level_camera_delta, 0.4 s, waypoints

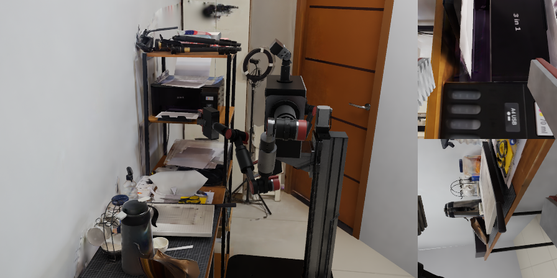R 243 885 1949, -87 17 -46, 15 98 8, 70. L -44 599 1965, -47 -1 88, 1 -100 0, 59. Camera 1005, 0 34 94, 100 0 0

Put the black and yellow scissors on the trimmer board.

R500500500 L548452472501508499490
